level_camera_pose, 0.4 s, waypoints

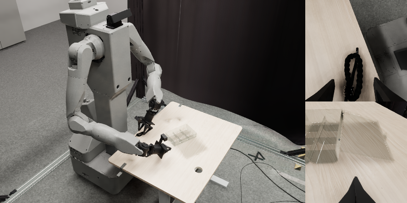R 107 1273 1329, 79 40 46, 50 0 -86, 0. L -74 1299 1531, -43 85 -31, -59 0 81, 52. Camera 1323, 0 56 83, 100 0 0
R527818582579540546550500414000 L481825633457585469441500581052

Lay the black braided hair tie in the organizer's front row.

L481829632458585468441501581047
